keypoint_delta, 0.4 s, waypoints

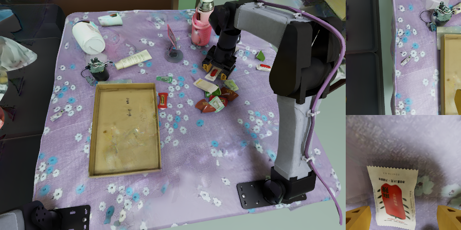R 197 539 439, 2 100 -5, 81 -5 -59, 55. L -364 240 201, -5 87 49, 99 0 11, 93. Camera 559, 5 90 42, 100 -5 0

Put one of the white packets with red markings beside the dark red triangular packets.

R499511503504499507491504516
